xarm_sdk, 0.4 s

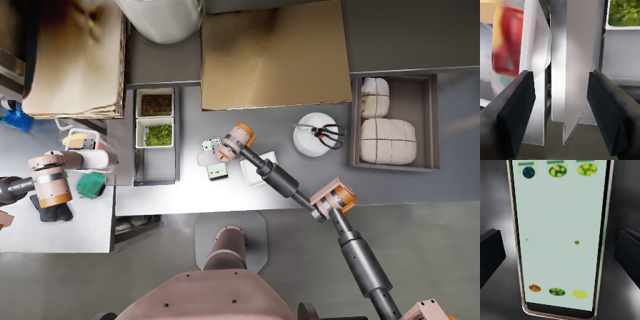R 431 11 36, 11 19 -98, 18 -97 -16, 78. L 414 342 225, 17 13 -98, 0 -99 -14, 37. Camera 275 -73 1030, 14 -1 -99, -5 -100 0
right.set_servo_cartesian([430.8, 10.8, 36.0, -170.5, -8.2, 9.3])
right.set_gripper_position(850)
left.set_servo_cartesian([413.9, 341.5, 224.6, -172.1, -9.5, -1.0])
left.set_gripper_position(401)

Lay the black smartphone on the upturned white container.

right.set_servo_cartesian([429.5, 15.0, 24.3, -170.9, -8.2, 9.4])
left.set_servo_cartesian([413.9, 341.5, 224.5, -172.1, -9.5, -1.0])
left.set_gripper_position(397)
